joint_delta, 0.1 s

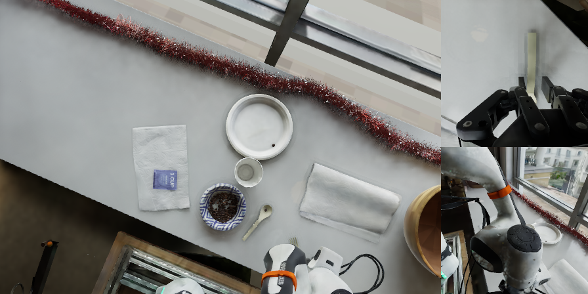R joints -14 5 -32 -156 11 161 -94, 260 -300 20, 0 0 -100, -62 78 0, 30. Camera 424 49 1065, 8 2 -100, 37 -93 1

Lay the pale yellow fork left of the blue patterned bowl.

R500510503507501501500501
